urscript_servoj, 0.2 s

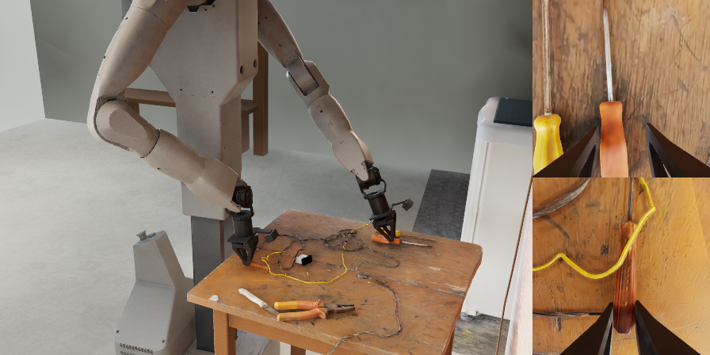R joints 17 -38 41 91 -71 -30 -39, 212 -228 24, 12 1 -99, -5 -100 -1, 19. L joints 34 14 -75 -41 82 18 -22, 607 70 30, 43 -8 -90, -5 -100 7, 42. Torso joints -37. Base. Camera 778 -1748 886, -30 89 -34, 95 32 0
servoj([0.2958, -0.6676, 0.7179, 1.5825, -1.2417, -0.5230, -0.6833]) # right
rq_move(201) # right
servoj([0.5973, 0.2405, -1.3063, -0.7156, 1.4259, 0.3157, -0.3856]) # left
rq_move(136) # left
set_torso([-0.037])
set_base([0.000, 0.000, 0.0000])

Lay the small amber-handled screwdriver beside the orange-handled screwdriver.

servoj([0.3264, -0.6798, 0.6994, 1.6273, -1.3058, -0.5793, -0.7362]) # right
rq_move(255) # right
servoj([0.5875, 0.2948, -1.2900, -0.8395, 1.4441, 0.3356, -0.4579]) # left
rq_move(133) # left
